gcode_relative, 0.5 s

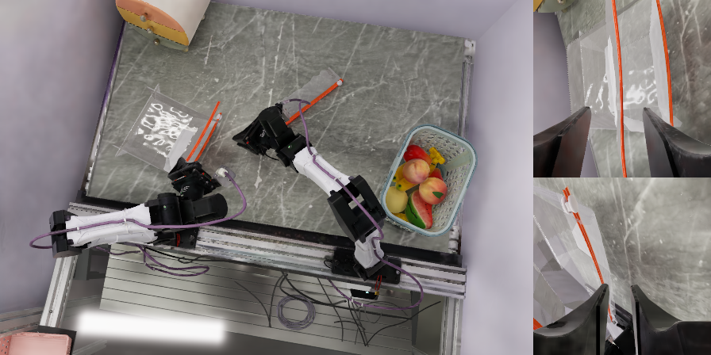R 303 125 81, 30 67 -68, -30 -61 -73, 22. L 179 235 181, 88 8 -46, -31 -64 -70, 49. Camera -52 -11 1371, 19 3 -98, 17 -99 0

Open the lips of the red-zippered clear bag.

T1 G91 G1 X68.5 Y-115.3 Z-0.5 A-0.2 B-0.4 C-9.2 S8.5
T2 G91 G1 X93.5 Y-75.6 Z-28.2 A-8.8 B11.5 C-2.8 S67.5
